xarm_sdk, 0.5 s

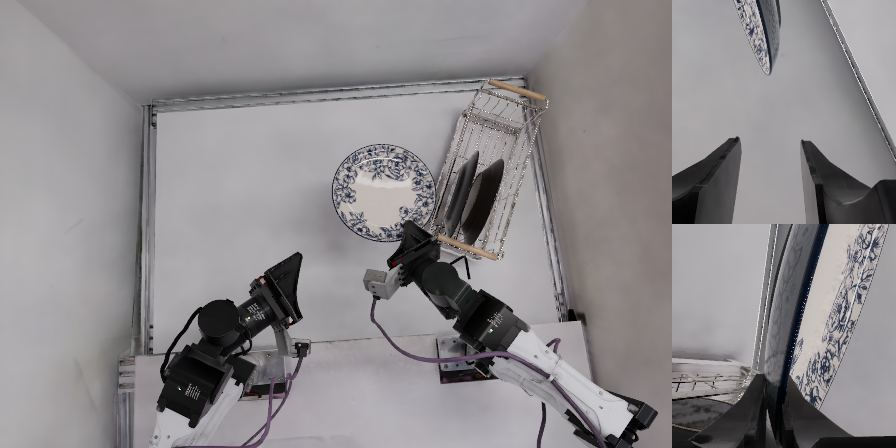R 303 -102 295, 75 41 -52, 51 16 85, 8. L 241 130 354, 49 -77 -42, -17 39 -91, 31. Camera 194 55 1031, 17 -1 -98, -7 -100 0
right.set_servo_cartesian([303.0, -102.0, 294.9, 121.8, -4.9, 115.9])
right.set_gripper_position(74)
left.set_servo_cartesian([241.2, 130.4, 354.0, -114.9, 3.5, -149.2])
left.set_gripper_position(309)

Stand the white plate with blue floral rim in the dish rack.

right.set_servo_cartesian([357.5, -119.8, 366.1, 117.5, -18.3, 84.6])
right.set_gripper_position(0)
left.set_servo_cartesian([233.9, 134.1, 323.6, -120.4, -0.5, -149.6])
left.set_gripper_position(305)
